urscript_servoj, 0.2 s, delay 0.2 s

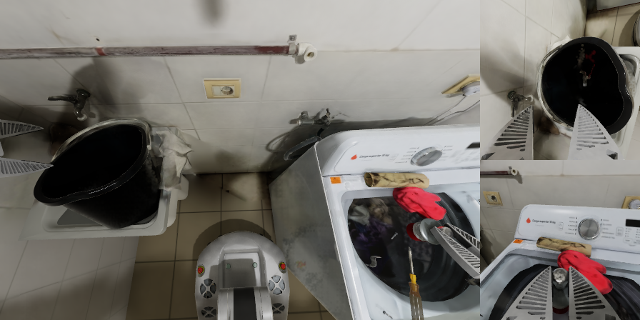R joints -104 -44 51 -109 36 -40 41, 498 -533 84, 85 20 -48, 23 -97 1, 29. L joints -35 60 100 -68 -1 16 -69, 711 487 203, 46 11 -88, -88 -10 -47, 78. Camera 532 23 560, 36 -2 -93, -3 -100 1
servoj([-1.8107, -0.7609, 0.8853, -1.8997, 0.6279, -0.6925, 0.7208]) # right
rq_move(193) # right
servoj([-0.6045, 1.0421, 1.7374, -1.1928, -0.0240, 0.2729, -1.1988]) # left
rq_move(89) # left

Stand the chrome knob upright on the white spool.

servoj([-1.8123, -0.7502, 0.8641, -1.8847, 0.6152, -0.6624, 0.7212]) # right
rq_move(144) # right
rq_move(85) # left
